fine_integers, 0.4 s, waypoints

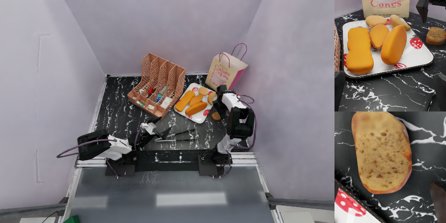R 315 -372 75, 12 -43 -89, -96 -28 1, 90. L 174 30 191, 65 -72 24, -74 -67 -1, 88. Camera -196 10 951, 51 0 -86, 0 -100 -1
31544,-37217,7524,22449,-16905,5263,8990,17381,2980,19121,14792,-6613,18981,8790

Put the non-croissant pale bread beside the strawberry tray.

33019,-37131,3742,22720,-16748,5645,9056,17392,2991,19147,14786,-6600,18994,8856
